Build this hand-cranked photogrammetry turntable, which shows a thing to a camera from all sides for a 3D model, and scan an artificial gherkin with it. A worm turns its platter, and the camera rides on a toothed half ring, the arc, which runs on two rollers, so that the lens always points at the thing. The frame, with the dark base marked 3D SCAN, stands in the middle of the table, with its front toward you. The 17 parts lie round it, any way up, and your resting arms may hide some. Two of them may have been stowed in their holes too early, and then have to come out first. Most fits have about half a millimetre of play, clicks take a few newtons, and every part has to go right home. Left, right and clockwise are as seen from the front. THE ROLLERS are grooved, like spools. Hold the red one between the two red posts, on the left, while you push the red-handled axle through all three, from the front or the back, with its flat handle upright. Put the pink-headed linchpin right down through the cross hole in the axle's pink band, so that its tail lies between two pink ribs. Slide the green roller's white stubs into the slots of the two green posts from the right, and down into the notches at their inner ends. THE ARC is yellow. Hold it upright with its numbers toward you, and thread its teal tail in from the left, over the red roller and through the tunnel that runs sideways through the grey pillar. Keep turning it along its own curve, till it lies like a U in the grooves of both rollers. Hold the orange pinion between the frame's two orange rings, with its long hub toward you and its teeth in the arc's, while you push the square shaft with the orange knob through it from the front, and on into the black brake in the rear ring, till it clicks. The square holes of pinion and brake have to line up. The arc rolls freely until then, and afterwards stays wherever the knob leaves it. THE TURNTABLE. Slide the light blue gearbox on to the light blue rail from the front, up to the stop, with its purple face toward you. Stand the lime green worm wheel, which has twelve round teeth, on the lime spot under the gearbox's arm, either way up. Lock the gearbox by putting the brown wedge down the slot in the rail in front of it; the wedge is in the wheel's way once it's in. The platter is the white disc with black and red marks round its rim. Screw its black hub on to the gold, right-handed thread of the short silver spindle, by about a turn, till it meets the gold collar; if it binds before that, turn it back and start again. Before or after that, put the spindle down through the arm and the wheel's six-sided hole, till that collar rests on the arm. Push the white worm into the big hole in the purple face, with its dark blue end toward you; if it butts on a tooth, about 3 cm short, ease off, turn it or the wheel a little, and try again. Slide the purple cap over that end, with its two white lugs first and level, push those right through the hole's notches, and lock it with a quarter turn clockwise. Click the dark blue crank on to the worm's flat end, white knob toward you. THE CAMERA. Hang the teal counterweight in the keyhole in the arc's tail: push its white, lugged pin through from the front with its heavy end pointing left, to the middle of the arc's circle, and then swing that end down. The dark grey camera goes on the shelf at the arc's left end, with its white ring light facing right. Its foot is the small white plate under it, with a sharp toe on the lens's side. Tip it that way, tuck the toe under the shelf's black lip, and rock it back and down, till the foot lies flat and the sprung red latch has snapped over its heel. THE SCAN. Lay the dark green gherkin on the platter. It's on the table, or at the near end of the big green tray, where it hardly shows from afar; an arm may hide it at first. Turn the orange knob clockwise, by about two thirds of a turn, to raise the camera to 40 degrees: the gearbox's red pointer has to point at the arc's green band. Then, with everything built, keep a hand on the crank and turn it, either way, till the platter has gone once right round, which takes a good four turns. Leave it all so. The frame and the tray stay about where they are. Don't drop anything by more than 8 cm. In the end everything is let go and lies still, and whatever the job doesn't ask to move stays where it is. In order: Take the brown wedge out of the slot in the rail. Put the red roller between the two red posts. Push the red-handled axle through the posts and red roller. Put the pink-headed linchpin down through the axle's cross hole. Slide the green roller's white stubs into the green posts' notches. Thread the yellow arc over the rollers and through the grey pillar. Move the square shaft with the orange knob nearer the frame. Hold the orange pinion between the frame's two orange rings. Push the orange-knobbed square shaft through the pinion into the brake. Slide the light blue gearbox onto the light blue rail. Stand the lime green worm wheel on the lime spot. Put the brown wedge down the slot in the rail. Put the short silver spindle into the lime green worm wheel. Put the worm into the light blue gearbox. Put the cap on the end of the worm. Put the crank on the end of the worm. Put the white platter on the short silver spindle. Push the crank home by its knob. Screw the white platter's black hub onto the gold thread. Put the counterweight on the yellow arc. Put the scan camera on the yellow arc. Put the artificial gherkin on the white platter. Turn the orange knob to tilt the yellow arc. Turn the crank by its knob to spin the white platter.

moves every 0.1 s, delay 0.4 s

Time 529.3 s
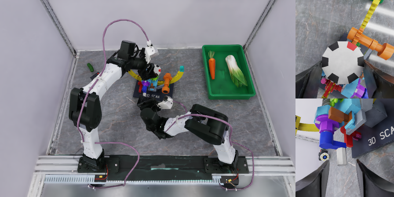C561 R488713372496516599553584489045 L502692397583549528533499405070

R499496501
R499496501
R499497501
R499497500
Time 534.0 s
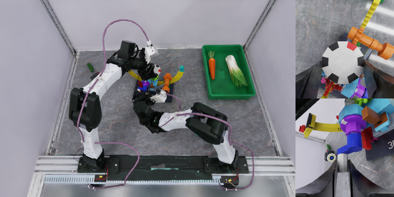C561 R481703375495515599555583491016 L501692397582550528533499406070

R517487497
R518489497
R518491497
R516492498
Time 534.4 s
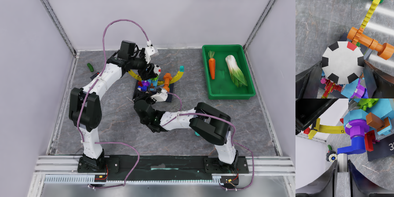C561 R482701375495515599555583491016 L502692397582549528533499405070

R513494498
R512495499
R511495499
R511495499
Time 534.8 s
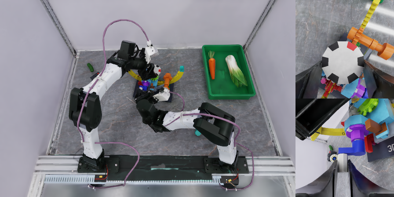C561 R484699375494515599555583491016 L502692397582549528533499405070

R511495499
R510496499
R507497500
R504498500
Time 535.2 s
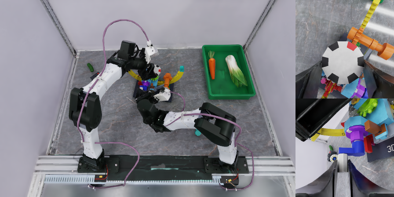C561 R485699375494515599555583491016 L502692397582549528533499405070

R502499500
R502499500
R502499500
R502499500
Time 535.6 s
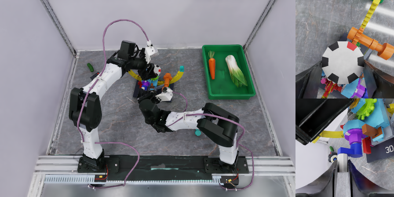C561 R486698374494515599553584490016 L502692398582549528533499405070

R502499500
hold
hold
hold
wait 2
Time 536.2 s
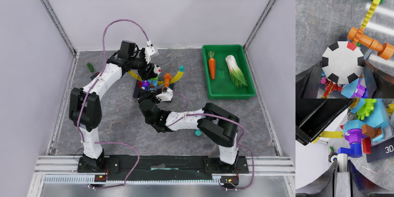C561 R487698374495515599553584490016 L502692398582549528533499405070

R504499500
R506500499
R509500499
R509501499
R508502499
R506503500
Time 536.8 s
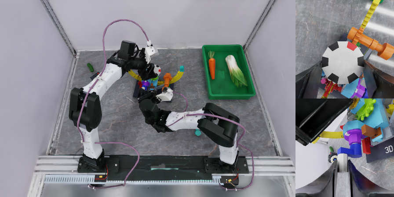C561 R487698374495515599554584490016 L502692398582549528533499405070

R506504500
R505503500
R505504500
R503504501501498502490
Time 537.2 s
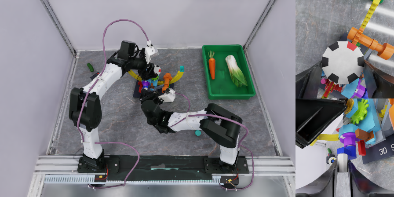C561 R491699373497515599555583489016 L502692398583549528532499405070

R503504501501498502490
R503504501501498502490
R503507501
R503510500
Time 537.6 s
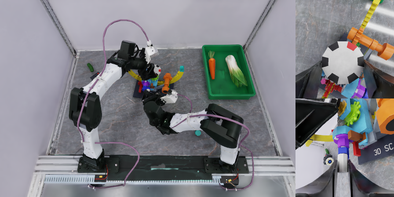C561 R493701373497516599555583488016 L502692398583549528532499405070

R503512500
R503513501
R502515500
R500518500
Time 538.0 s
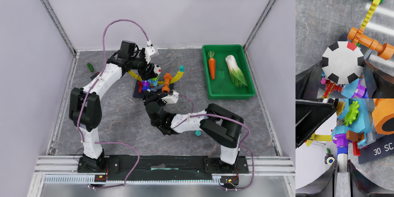C561 R494702373495515599553584490016 L502692398583549528532499405070

R499521499 L499500500
R498523499
R498522499500500497490
R496524499499499496490
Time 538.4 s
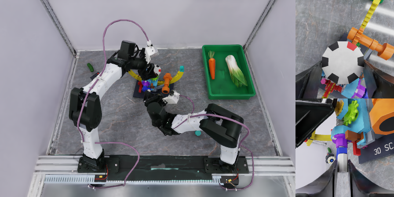C561 R494702373494514599551585491016 L502692398583549528532499405070

R495526499499499496490 L499501500
R493528499498498495490
R492530500498498495490
R490531500497497494490
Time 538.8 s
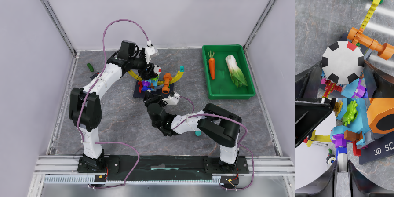C561 R494703373495512599549587491016 L502692398583549528532499405070

R488532501497497493490
R486534501496496492490
R484535502496496491490
R481536502495495491490
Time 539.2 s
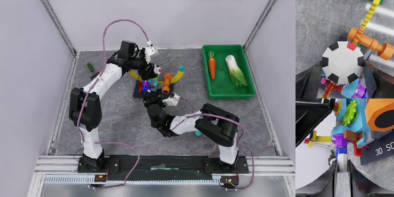C561 R493703373497510599547588492016 L502692398583549528533498405070

R500500500500500500490 L500500500
R500500500500500500490
hold
R498503500
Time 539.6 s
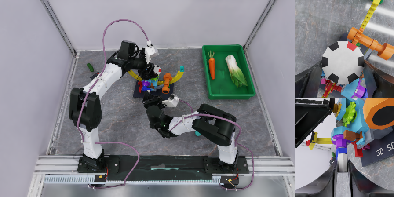C561 R493703373501508600545589492016 L502692398583549528533498405070

R498504500
R498504500
R499505501496494494490
R501507501493490489490
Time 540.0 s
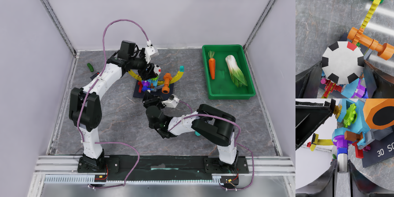C561 R494702373502508600544589492016 L502692398583549528533498406070

R501509501494490490490 L500501499
R500512500495492492490
R500516500497495494490 L501501498500501501490
R499515500498497494490
R497517499498496494490
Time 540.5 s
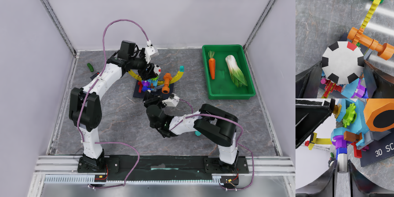C561 R494702373497512599549587491016 L502692398583549528533498406070

R496519498498496494490
R495522498498496495490
R493524497498496495490
R493524497498496494490
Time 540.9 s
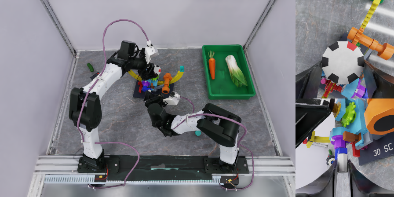C561 R494703373496512599549586491016 L502692398583549528533498406070

R493523497497496494490
R494523498497496493490
R494523497497496493490
R494523498497496493490
R494523497497496493490
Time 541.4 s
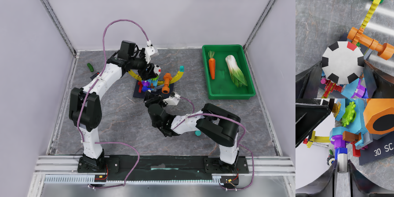C561 R494703373496512599549587492016 L502693398583549528533498405070

R494521498497496494490
R494518498497496495490
R494518498497496495490
R493521499497496495490
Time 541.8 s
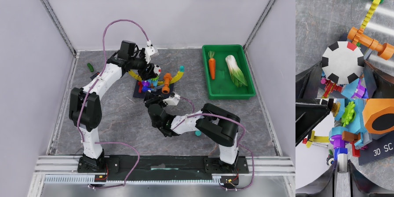C561 R494704373496512599550586491016 L502693398582549528533498405070

R493523500497497495490
R492526501497497494490
R492527502497497494490
R490526502497496494490 L499500500
R488516502498496497490 L499500500
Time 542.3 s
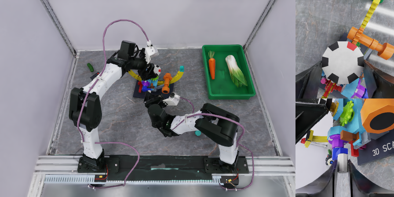C561 R494704373496512599549587491016 L502693398582549528532498405070

R488513501499497497490 L498500500
R486514501499497497490
R485513501499497497490 L499500500500499500490
R484512501499498497490 L499499499
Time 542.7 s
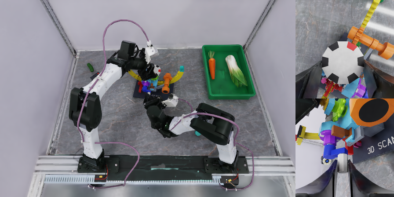C561 R493709373496513599551585491016 L501693398582550528532499405070

R484510501499498497490
R483509501499498497490
R483508501499498497490
R486507501499498497490
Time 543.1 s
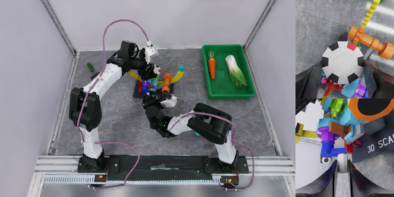C561 R491711373495514599552585491016 L501693398582550528532499405070

R488506500499498498490
R490506500499498498490
R491506500499498498490
R491506500499498498490
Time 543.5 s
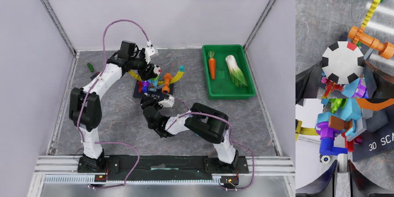C561 R489712374495514599552585491016 L501693398582550528532499405070

R491506500499498498490
R491506500499498498490
R493505499499497498490
R494505499499497498490
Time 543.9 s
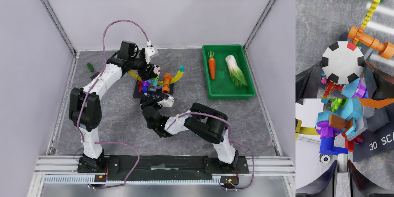C561 R489712374496514599552585491016 L501693398582550528532500405070

R494505499499497498490
R494505499499497498490
R495505499499497498490
R498504498499498498490
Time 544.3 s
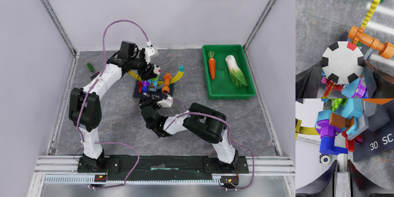C561 R488712374497514599552585490016 L501693398582550528532500405070

R499504498
R500504498
R497504499
R494503499
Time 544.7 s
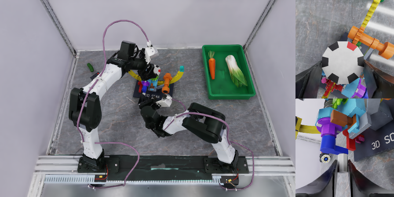C561 R487712374495514599553584491016 L501693398582550528533500405070

R491502499
R490502499
R491501499
R492501499
R493500500
R493499500
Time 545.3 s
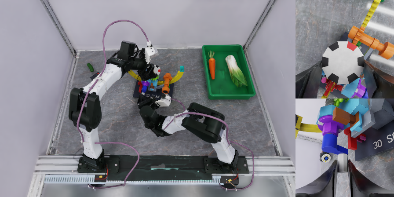C561 R485712375495514599553584491016 L501693398582550528533500406070

R493498500
R493496500
R493495500
R492493500
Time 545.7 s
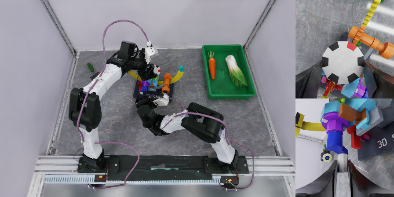C561 R483711375495514599553584491016 L501693398582550529533500406070

R492491500
R493489499
R493487499500498502490
R492485499500498503490
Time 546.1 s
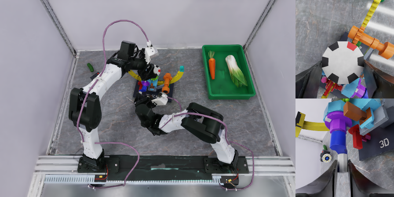C561 R482710375496514599555583490016 L501693398582550528533499406070

R494482500500498504490
R495479500500498504490
R497477500501498505490
R497474500501498506490
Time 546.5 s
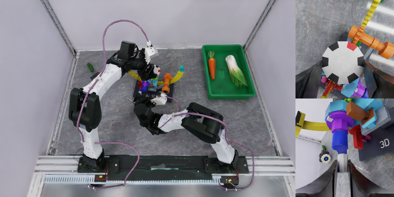C561 R482710376498515599557581489016 L501693397582550528533499406070

R496473499502498507490
R497471499502498508490
R499468499502499508490
R501466499503499509490
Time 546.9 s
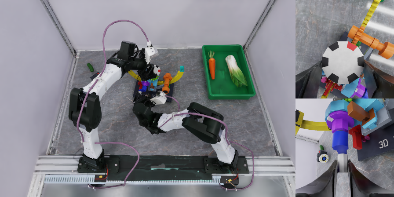C561 R482710376498517599559580488016 L501693397582550528533499406070

R502464499503499509490
R505464499504500510490
R508464499504501509490
R511464499504502509490
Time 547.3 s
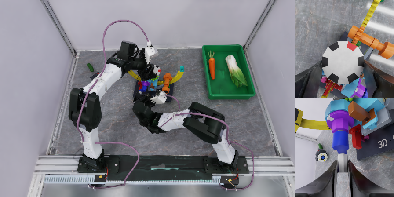C561 R481710375496519598561578488016 L501693397582550528533499406070

R514465499504503509490
R516467500504504509490 L501500500
R519467499505505509490
R521466499505506509490
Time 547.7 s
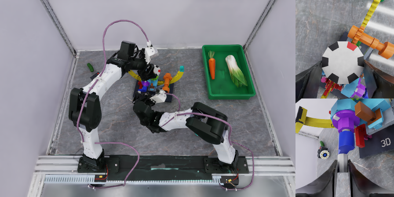C561 R481708375493519598561579489016 L501693397582550528533499406070

R523466500506507509490
R525467500506508509490
R528468501506509509490
R530468501506510508490
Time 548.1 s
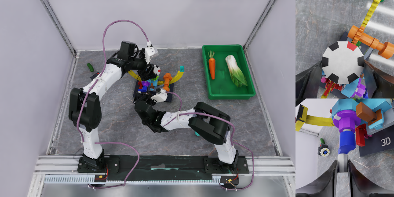C561 R481708374489521597561579490016 L501693397582550528533499406070

R500500500500500500490 L500500500
R500500500500500500490 L500500500500500500490
R500498501
R500494501
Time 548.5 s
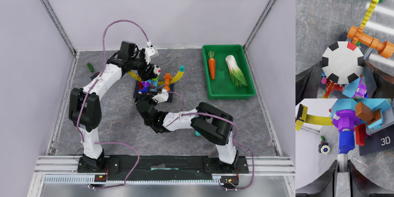C561 R482708373486522597561579491016 L501693397582550527532499405070

R500492501501501503490
R500492501501501503490
R499492501502501503490
R499491501502500504490
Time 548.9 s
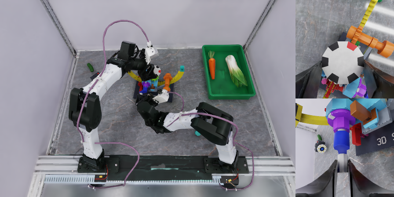C561 R483710373487523596563577490016 L501693397582550527532498405070

R499491501502500504490
R499491501502500504490
R499491501502500504490 L500500500500500500509
R499492501502500504490
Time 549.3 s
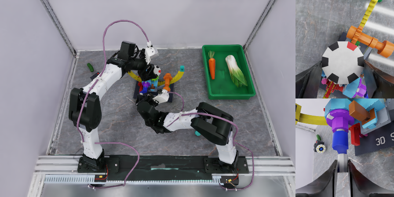C561 R483710373487524596564577490016 L501693397582550527532498405070

R499493501501501503490
R500494500
R501496500
R501496500
R501496500
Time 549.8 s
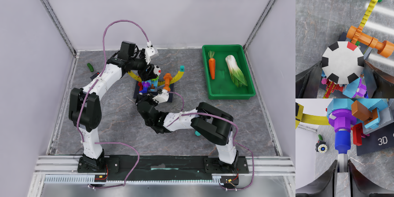C561 R482709373486522596562578491016 L501693397582550527532498405070

R501496500
R501496500
R501496500
R501497500
R501497500
R501497500
R501497501
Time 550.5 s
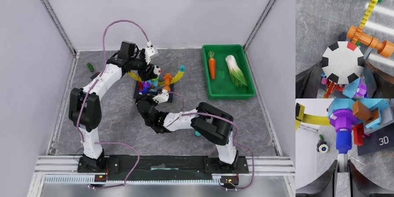C561 R482709373486522596562578491016 L501693397582550527532498405070

R501497501
R501497501
R501497501
R501497501
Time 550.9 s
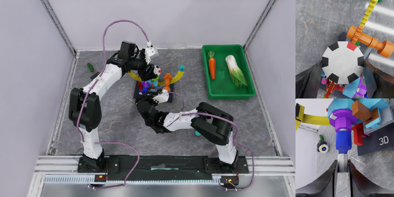C561 R483709373486523596561578490016 L501693397582550527532498405070

R501497501
R500497501
R501497501
R501497501
R501498501
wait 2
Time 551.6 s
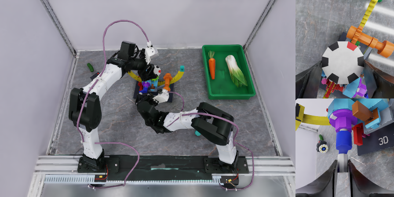C561 R483709373486523596561578490016 L501693397582550527532498405070

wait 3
R499497501503503504490
R497494501506505508490
R495492502508507511490
R498496504507508509490
R499503503504507505490
R496512500
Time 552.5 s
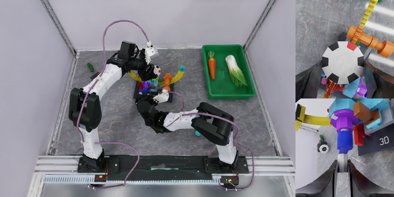C561 R482707373486521597560580491016 L502693397582550527532498405070

R494512500500500500490
R493512500
R493510500
R493507500
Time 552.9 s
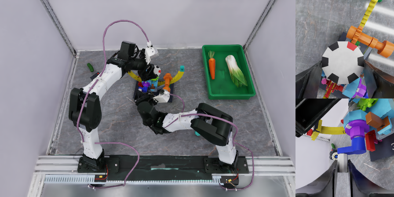C561 R483701374493513599551586493016 L502693397582550527532498405070

R493504500
R493502500
R495500501
R497498501
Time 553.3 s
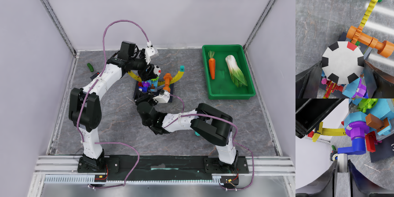C561 R483700374494512599551586493016 L502693397582550527532498405070

R499496501
R500494500500498500490
R499494500
R498495500500497501490
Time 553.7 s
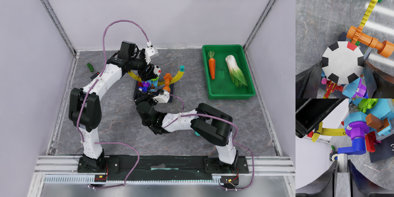C561 R483700374494513599552585492016 L502693397582550527532498405070

R497496500500497502490
R497496500500497502490
R496497500500497502490
R496497500500496502490
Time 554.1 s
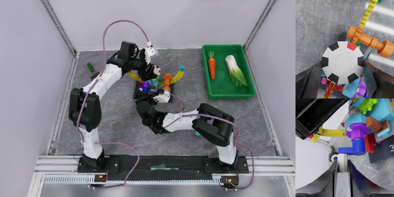C561 R484699373495513599553584491016 L502693397582550527532498405070

R496497500501496502490
R496497500501496503490
R496497500501497503490
R497497500501497503490
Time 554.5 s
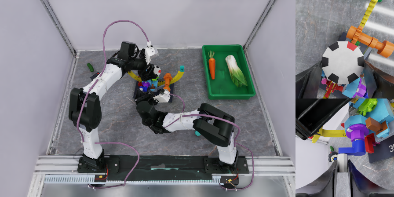C561 R484699373495514599553584491016 L502693397582550527532498405070

R497497500501498502490
R498497500
R498497500
R498497500
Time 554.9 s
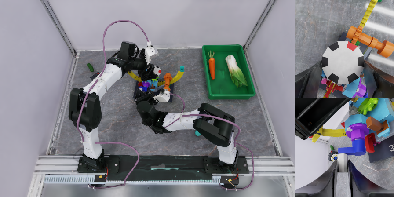C561 R484699373494514599553584492016 L502693397582550527532498405070

R498497500
R498497500
R498497500500499502517
R498497500500500502517
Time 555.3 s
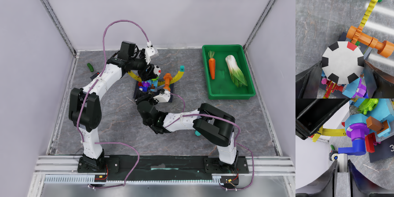C561 R484699373493513599553584492016 L502693397582550527532498405070

R498497500500500501515
R500505500
R501506500
R500506499
